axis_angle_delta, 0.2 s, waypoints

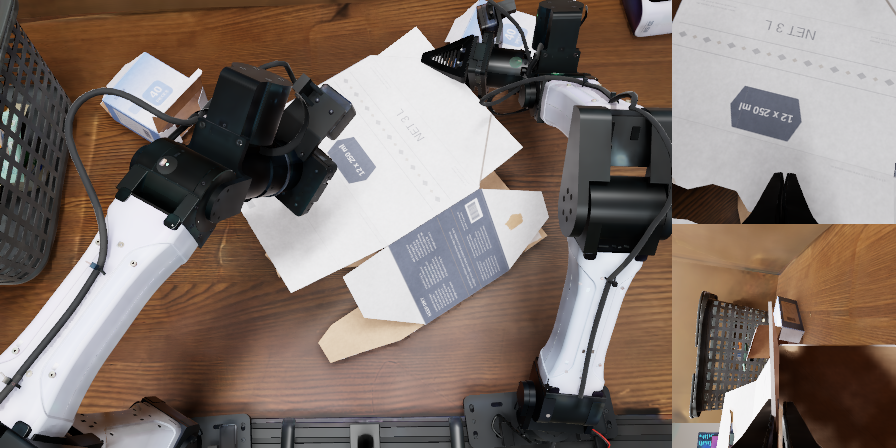R 520 -161 131, 36 92 -16, 11 -21 -97, 3. L 312 10 244, 40 -46 -79, -74 -67 2, 0. Camera 9 -30 870, 33 4 -94, -7 -99 -7

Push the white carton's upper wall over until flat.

right position: 0.0 -0.1 -0.2; rotation: -0.72 -0.53 0.45 0.3; gripper: 0.0
left position: 3.4 -2.8 0.4; rotation: -0.09 -0.43 0.90 4.0
